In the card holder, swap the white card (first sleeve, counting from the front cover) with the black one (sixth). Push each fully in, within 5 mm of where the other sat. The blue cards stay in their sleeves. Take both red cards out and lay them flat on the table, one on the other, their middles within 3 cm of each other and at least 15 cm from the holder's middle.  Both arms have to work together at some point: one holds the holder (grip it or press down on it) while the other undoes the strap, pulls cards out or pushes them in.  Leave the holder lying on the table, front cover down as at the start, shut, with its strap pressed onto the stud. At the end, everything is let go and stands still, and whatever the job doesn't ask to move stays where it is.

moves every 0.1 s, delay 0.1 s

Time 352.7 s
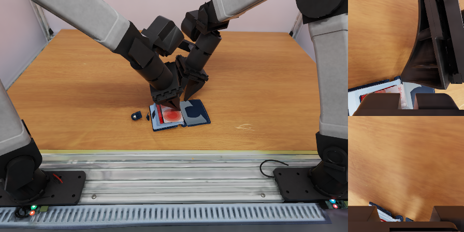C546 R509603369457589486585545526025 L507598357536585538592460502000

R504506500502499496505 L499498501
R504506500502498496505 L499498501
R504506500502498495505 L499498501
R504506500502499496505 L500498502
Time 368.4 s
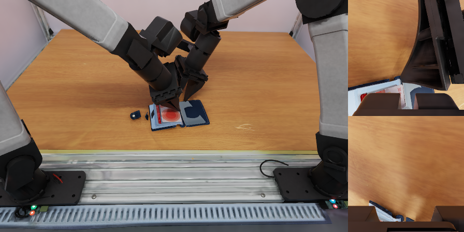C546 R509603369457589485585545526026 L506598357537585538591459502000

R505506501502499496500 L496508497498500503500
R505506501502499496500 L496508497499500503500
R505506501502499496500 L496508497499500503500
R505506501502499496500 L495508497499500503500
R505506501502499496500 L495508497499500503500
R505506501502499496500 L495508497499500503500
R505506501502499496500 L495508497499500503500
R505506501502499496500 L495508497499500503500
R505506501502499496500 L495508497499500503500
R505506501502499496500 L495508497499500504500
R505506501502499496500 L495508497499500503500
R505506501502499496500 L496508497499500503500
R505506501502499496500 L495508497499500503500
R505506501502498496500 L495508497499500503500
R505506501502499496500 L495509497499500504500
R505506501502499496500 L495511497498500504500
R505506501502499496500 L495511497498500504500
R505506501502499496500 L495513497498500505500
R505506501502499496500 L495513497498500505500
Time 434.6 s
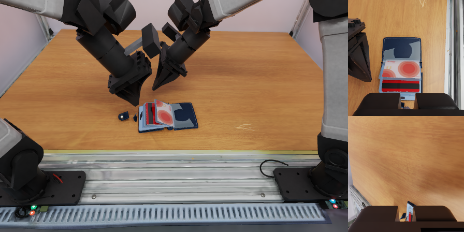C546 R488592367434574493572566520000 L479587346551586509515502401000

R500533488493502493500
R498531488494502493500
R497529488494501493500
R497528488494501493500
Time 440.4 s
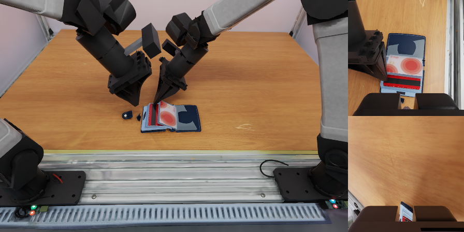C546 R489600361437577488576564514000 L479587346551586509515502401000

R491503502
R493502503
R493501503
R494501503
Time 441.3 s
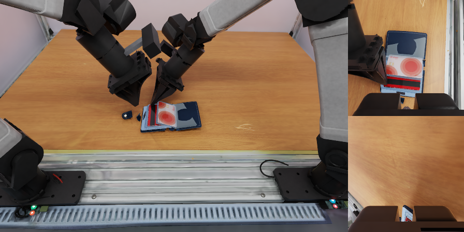C546 R487601361438577489576563515000 L479587346551586509515502401000

R499501502
hold
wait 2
R500496501501500501500 L503507499500502500500
R499492502502500502500 L506515498500504500500
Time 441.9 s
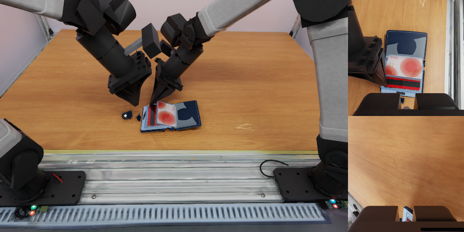C546 R486601361438578489576563515000 L479588346551586509515502401000

R502488501502503501500 L508521496499505500500
R506484501501505501500 L509525493498506501500
R509480500501507500500 L509526493498507501500
R512477499501508500500 L510524494499507500500
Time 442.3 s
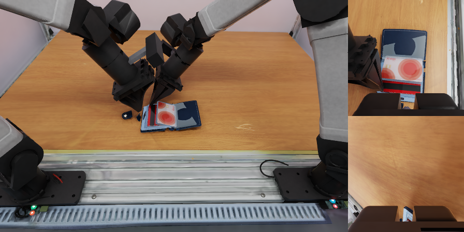C546 R486600361438578489577563513000 L481593345551586508512502401000

R511477500501507501500 L507517495499506500500
R513478499501504502500 L505511495499505500500
R515480499501503503500 L505507497500504499500
R517481498500501504500 L505506498500504499500
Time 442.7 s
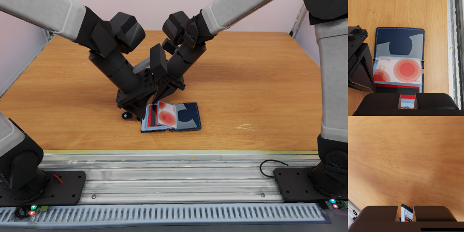C546 R488600361440580494579560510000 L482598344551586506510501400000

R514481499501501504500 L504506497499504500500
R514481500501501504500 L504506498499503500500
R515483499501500504500 L504506498500503499500
R516483500501500504500 L504506499500503499500
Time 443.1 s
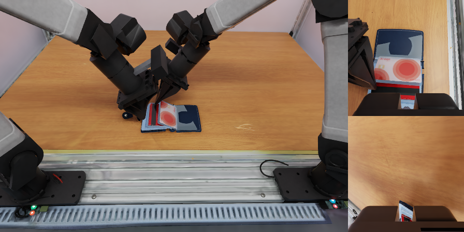C546 R491599361440580494580560508000 L483598344551586506509501400000

R517484499501500504500 L503506497499503500500
R516485499501499504500 L503505498499503500500
R514486499501499503500 L504505498500503500500
R511487498502499503500 L504504498500503499500
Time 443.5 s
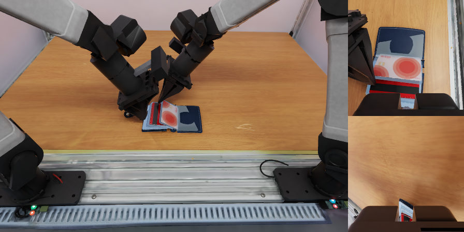C546 R493598361440580494579560507000 L483599344551586506509501400000

R511487498502499503500 L503504498500503499500
R511487498502499503500 L501503498
R510487498502499503500 L502502499
R507488499501499503500 L502500500
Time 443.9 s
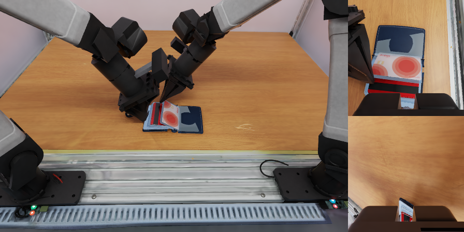C546 R494598361440580494579561507000 L483600344551586505508501400000

R502490499501499503500
R500493499
R499495498
R498496499
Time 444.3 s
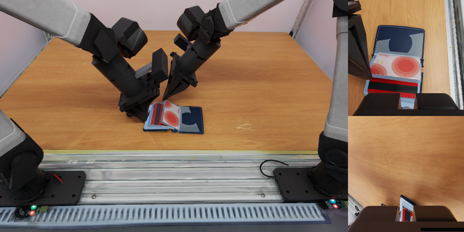C546 R496596361438579495578562509000 L483600344552586504506501400000

R498497499
R499498500
hold
hold
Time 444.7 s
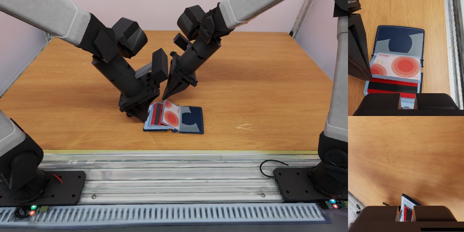C546 R496595360438578494577563509000 L484600344552586504506501400000

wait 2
R499497500 L503499501500503500500
R499494500 L506499501500507500500
R505495499500504500500 L508498503500510500500
R509497498500507500500 L511494505501511500500
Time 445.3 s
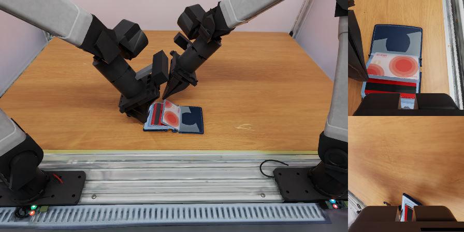C546 R496594360437578495577563509000 L483601343551586503504500400000

R509500499500507499500 L512491508502508498500
R509502501499508499500 L510492507502505498500
R508504502500508499500 L506495505501503498500
R510504501500509498500 L505496505
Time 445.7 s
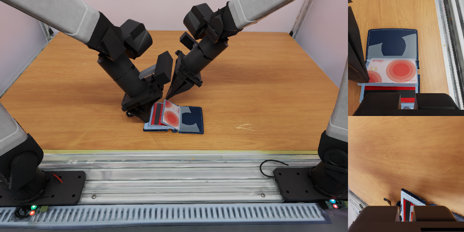C546 R499593358436577497577564505000 L485601343551586498496500400000

R507503503500507498500 L505495505
R503504504501505498500 L504496505
R501507505501504499500 L505496505
R501510504501503498500 L504496505
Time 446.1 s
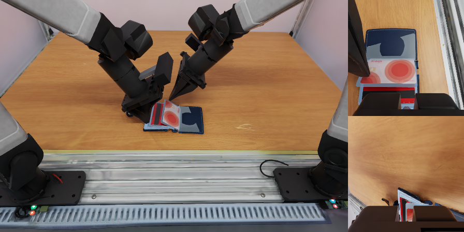C546 R500593358436577500577564501000 L485601343551586497495500400000

R501511503500503498500 L504496505
R501510504 L505496505
R501509503 L504496505
R501509502 L505496505
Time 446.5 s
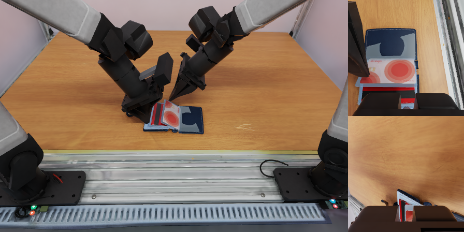C546 R500594358436577501577564501000 L485601343551586497494499400000

R501509503 L504495506
R501509503 L504495505
R501509503 L503496504
R502508502 L501498502
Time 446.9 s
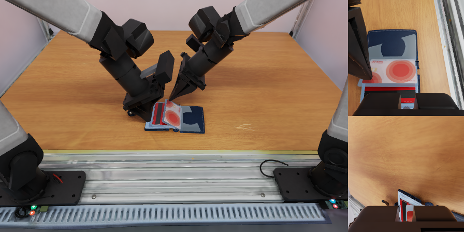C546 R500594359436577502577564501000 L486601344552586497494500400000

R502508500
R501508499
R501507499 L499501499
R501505499 L499501499
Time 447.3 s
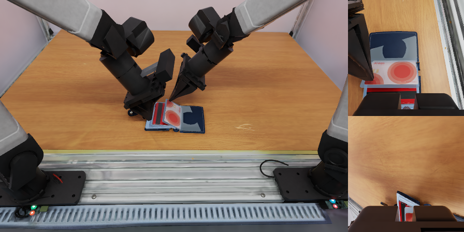C546 R501595359437578503578563500000 L487600345552585498494501400000

L498501499
L498501499
L499501499
L499501499
L499501499
L498503498
L498505498499500502500
L497507497498500503500
L497509497498499503500
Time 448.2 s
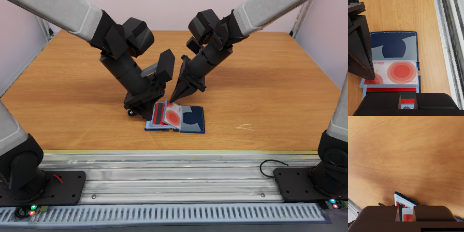C546 R501596359438578503578562499000 L486601344552585497494500400000

L497507498
L496506497499499503500
L495507496498499503500
L494509495498499504500
R500502499 L493510495498499504500
R500505499499499499500 L492511494497499505500
R501508498498499499500 L492511494497499505500
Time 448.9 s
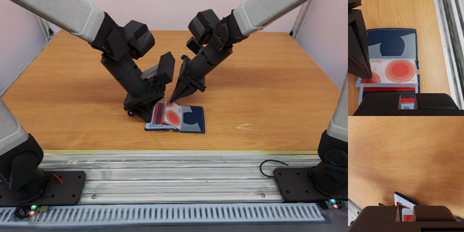C546 R501596359438578503578562499000 L486602344551586496494499400000

R501509498497500498500 L492511494497499505500
R501507498 L493509495498499504500
R501509498498499498500 L492509494498499504500
R502510497498500497500 L493509495498499504500
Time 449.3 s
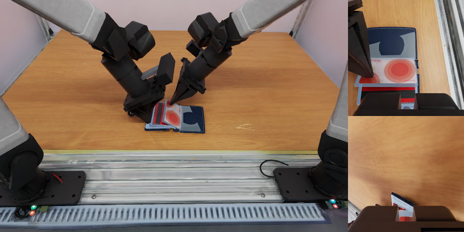C546 R501598359438579501579562498000 L486602344550586495494498400000

R503511497498500497500 L493509494498499504500
R504512497498500496500 L493509495498499504500
R504513496498500495500 L493508495498499504500
R505515496498500495500 L493508495498499504500
R506516495497500494500 L493508495498499504500
R504516496498500494500 L493508495498499504500
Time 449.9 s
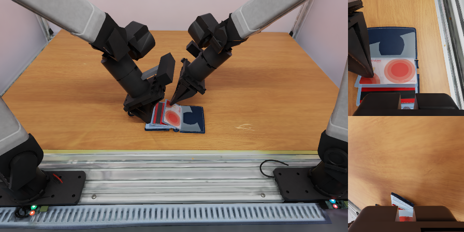C546 R501598358438578500578562498000 L486602344550586495494498400000

R501515497498500494500 L493508495498499504500
R499515498498500494500 L493508495498499504500
R497514499498500494500 L493508495498499504500
R495514499499500494500 L493508495498499504500
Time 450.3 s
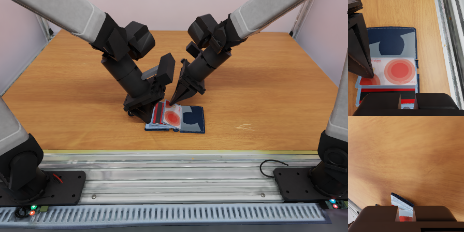C546 R501599359437578499578562497000 L486602344550586495494498400000

R494514499500500494500 L493508495498499504500
R493513500501501494500 L493508495498499503500
R492513500501501494500 L493508495498499503500
R492512500501500494500 L493508495498499503500
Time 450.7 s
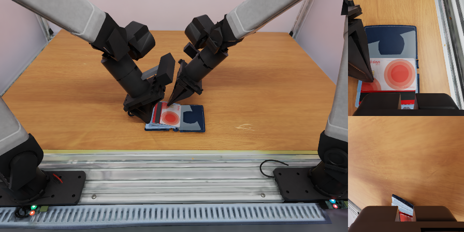C546 R499599359438578498578562496000 L486602344550586495494498400000

R491511500501500495500 L493508495498499503500
R493511500501500495500 L493508495498499503500
R496510500501500495500 L494508495498499503500
R497510500501500495500 L493508495498499503500
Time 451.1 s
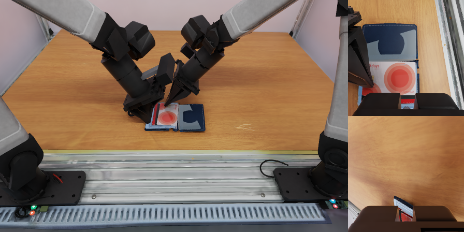C546 R497600359438579498579562496000 L486602344550587495494498400000

R498510500501500495500 L494508495498499503500
R499510500501500495500 L494508495498499503500
R500510499501500495500 L494508495498499503500
R501510499501501495500 L494508495498499503500
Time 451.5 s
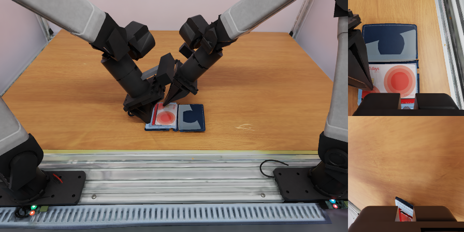C546 R496600359438579498579562496000 L486602344550587495494498400000

R503510499500501495500 L493508495498499503500
R503509499500501496500 L493508495498499503500
R503509499500501496500 L494508495498499503500
R503509499500501496500 L494508495498499503500
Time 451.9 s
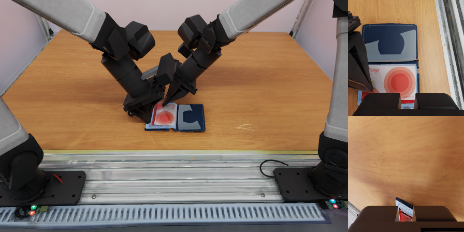C546 R496600359439579498579561496000 L486602344550587495494498400000

R503509499500501496500 L494508495498499503500
R503509499500501496500 L493508495498499503500
R503509499500501496500 L493508495498499503500
R503509499500501497500 L494508494498499503500
R501509500500501497500 L494508494498499503500
R499509500500501497500 L493508495498499503500
R497509500500500497500 L493508495498499503500
R495509501500500497500 L494508495498499503500
R496509501501500497500 L494508494498499503500
R496509501501501497500 L494508495498499503500
R496506501502501498500 L494508495498499503500
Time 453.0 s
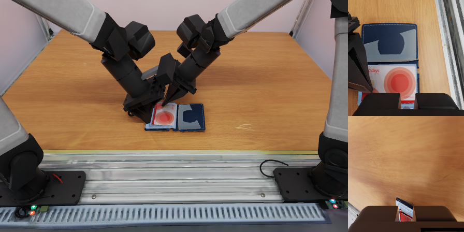C546 R495600359440580497580560496000 L486602344550587495494498400000

R494503503502500499500 L494508495498499503500
R493500503503500500500 L494508495498500503500
R492497504503500501500 L494508495498499503500
R492494504504500502500 L494508495498499503500
R492490505505500503500 L494508495498499503500
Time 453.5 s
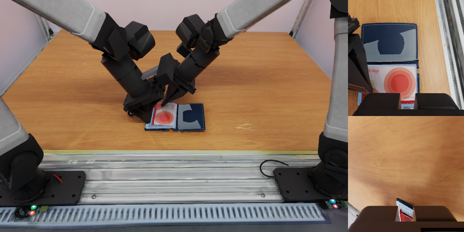C546 R495600359440580498580560496000 L486602344550587495494498400000

R491491508505500503500 L494508495498499503500
R491491511505500503500 L494508495498499503500
R491491511505500503500 L494508495498499503500
R490492514505500503500 L494508495498499503500
R491492516506500504500 L494508495498499503500
R492492515505500504500 L494508495498499503500
R494494513505501503500 L494508495498499503500
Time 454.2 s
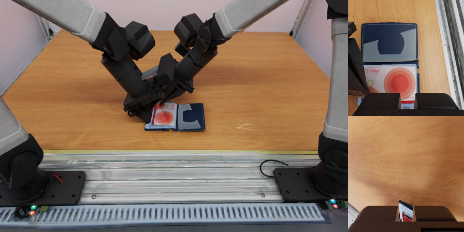C546 R494600360440580498580560497000 L486602344550587495494498400000

R494496513505501503500 L494508494498500503500
R494496512505501503500 L494508495498499503500
R495496511504501502500 L494508495498499503500
R496496511504501502500 L494508495498500503500
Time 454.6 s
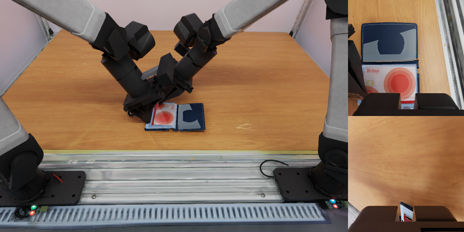C546 R493600361439579499579561497000 L486602344550587495494498400000

R496495511504501502500 L494508494498500503500
R496495510504501502500 L494508495498500503500
R496496511504501502500 L494508495498499503500
R497496510504501502500 L494508495498499503500
R497496509503501502500 L494508495498500503500
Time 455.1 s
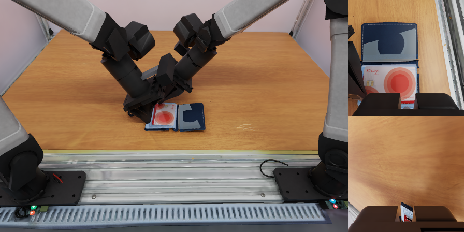C546 R493600361438579499579562498000 L486602344550587495494498400000

R498496509503501501500 L494508495498500503500
R499496506 L494508495498499503500
R498496506 L494508495498499503500
R499496505 L494508494498500503500
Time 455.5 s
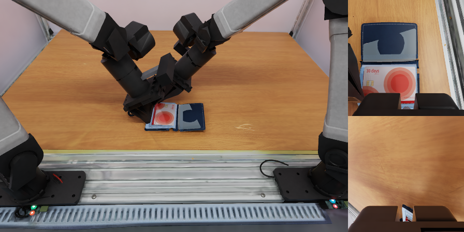C546 R492600362438578500578562498000 L486602344550587495494498400000

R499496504 L494508495498500503500
R499496502 L494508495498499503500
R499496500 L494508495498499503500
R499496499 L494508495498500503500
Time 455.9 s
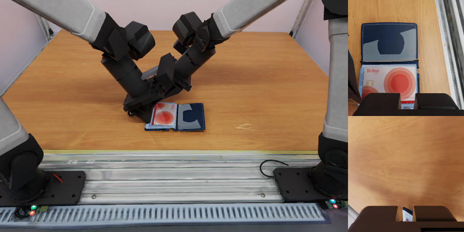C546 R492600363438579502579562499000 L486602344550587495494498400000

R499497498 L494508495498500503500
R499497498 L494508495498499503500
R499497498 L494508495498499503500
R499497499 L494508495498499503500
R499497499 L494508494498500503500
R499497499 L494508495498499503500
R500497499 L494508495498499503500
R500497499 L494508495498499503500
R501497499 L494508495498500503500
R503496498 L494508495498500503500
R502496498 L494508495498499503500
R502496498 L494508495498499503500
R502497498 L494508495498499503500
R503498498 L494508494498500503500
R503499497 L494508495498499503500
R503500497 L494508495498499503500
R504502496499500500500 L494508495498500503500
R505505495498500499500 L494508495498499503500
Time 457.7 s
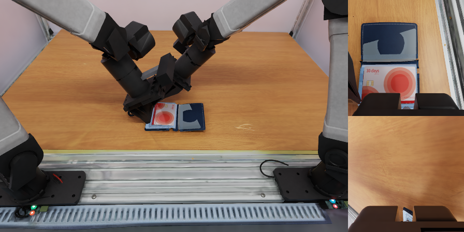C546 R492600364438579503579562500000 L486602344550587495494498400000

R506507494497500498500 L494508495498499503500
R507509494497500497500 L494508495498499503500
R507511493497501497500 L494508495498500503500
R508513492496501496500 L494508495498499503500
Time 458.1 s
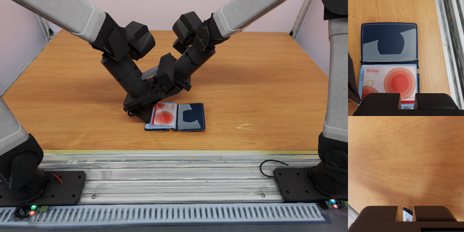C546 R492600364438579503579562501000 L486602344550587495494498400000

R508513492496501496500 L494508495498499503500
R508513492496501496500 L494508494498500503500
R508513492496501496500 L496506496499500502500
R508513492496501496500 L498503498500500501500
R508513492496501496500 L500500500501500500500
R507512493496501496500 L502498501502500499500
R507512493496501496500 L502495502503500498500
R507512493497501497500 L503492503504500497500
R507511493497501497500 L504489504505500496500
R507511493497500497500 L504486505506500496500
R507511493498499496500 L504481509505500494500
